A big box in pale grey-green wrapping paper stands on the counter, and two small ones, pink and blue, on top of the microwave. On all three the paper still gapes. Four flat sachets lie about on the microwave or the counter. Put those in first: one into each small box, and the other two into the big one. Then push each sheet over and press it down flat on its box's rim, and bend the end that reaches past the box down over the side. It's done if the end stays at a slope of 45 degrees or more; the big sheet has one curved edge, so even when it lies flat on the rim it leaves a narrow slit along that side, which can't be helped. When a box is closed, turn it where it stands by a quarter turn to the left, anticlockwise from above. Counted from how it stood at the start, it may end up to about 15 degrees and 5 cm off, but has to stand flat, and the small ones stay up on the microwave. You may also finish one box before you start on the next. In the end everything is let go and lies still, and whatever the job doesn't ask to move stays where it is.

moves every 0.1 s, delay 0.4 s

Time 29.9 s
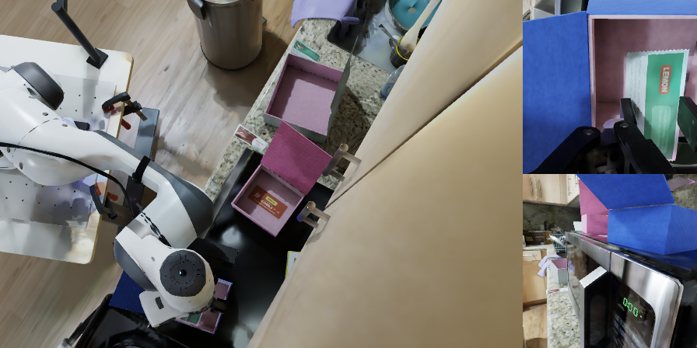C580 R464786230493598480594500467035e381740323

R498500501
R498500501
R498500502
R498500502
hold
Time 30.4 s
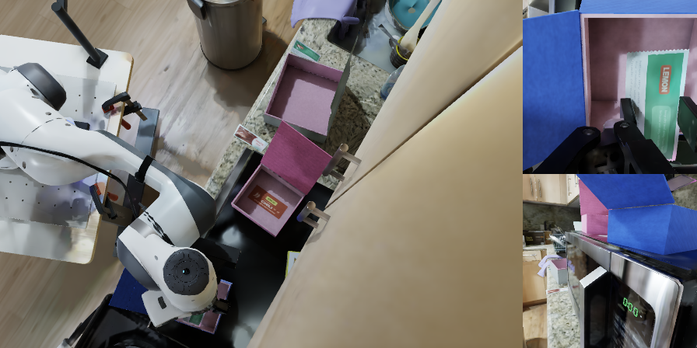C580 R465786229493598479594500467035e382741323

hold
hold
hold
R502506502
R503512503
